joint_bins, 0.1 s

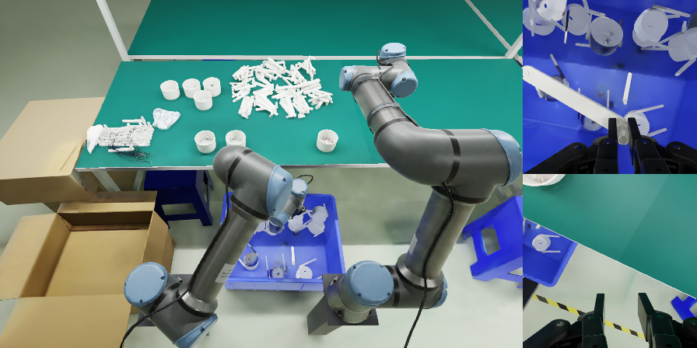R joints -90 -112 -81 -83 82 -30, 608 -480 900, -12 -14 -98, 50 -86 6, 31. L joints -127 -146 -104 -17 94 -48, 411 -154 487, 9 1 -100, 18 -98 1, 11. Camera -199 -3 1726, 57 -1 -82, -1 -100 1

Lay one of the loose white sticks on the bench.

128 128 128 128 128 128 89 128 141 126 117 128 128 0
